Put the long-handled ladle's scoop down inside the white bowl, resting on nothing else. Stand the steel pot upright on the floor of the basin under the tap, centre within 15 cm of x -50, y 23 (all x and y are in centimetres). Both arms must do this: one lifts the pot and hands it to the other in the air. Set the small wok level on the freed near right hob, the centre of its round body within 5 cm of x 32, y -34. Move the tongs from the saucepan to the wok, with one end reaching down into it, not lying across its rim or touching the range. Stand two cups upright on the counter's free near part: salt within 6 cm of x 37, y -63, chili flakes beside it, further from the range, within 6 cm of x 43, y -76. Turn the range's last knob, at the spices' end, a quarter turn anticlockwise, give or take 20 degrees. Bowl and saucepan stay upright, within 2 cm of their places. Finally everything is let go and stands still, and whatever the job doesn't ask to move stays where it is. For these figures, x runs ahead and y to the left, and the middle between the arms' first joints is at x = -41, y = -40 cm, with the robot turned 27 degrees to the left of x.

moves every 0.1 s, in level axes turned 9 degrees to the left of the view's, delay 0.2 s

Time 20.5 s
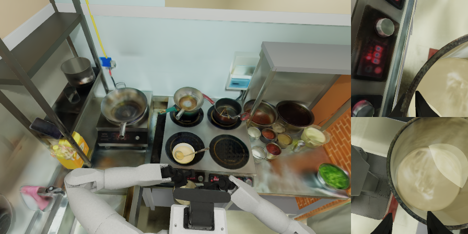C521 R417595457441581503498495600034e524586386 L403610486554584502502500400009e267545476

R621514530505552516500e502471363 L411513504499481501492e437482421
R640515533506558516500e489477357 L403512507500479501492e438473413
R660518537506565516500e476484354 L394512510501476501492e440464406
R680521537506570515500e467489354 L384515508500474502492e443456399
R700525538506576514500e458494357 L376516506500472502492e448448395
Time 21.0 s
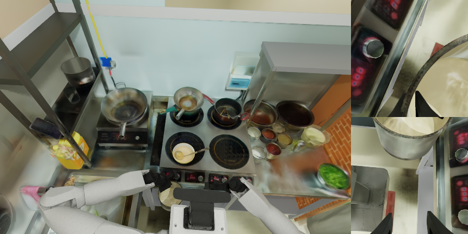C521 R427595462435574517517493598034e525585370 L378613488552584511522499402009e248543454

R718528537506581512500e453498363 L369517504500470502492e454441393
R706528531505575511500e457495375 L390514502500475502492e465449412
R722532529504579509500e454498383 L384514501501473502492e470443412
R708531524503573508500e460494395 L406511500501478502492e479453431
R720534521502576506500e460497406 L401514498500476502492e484450433
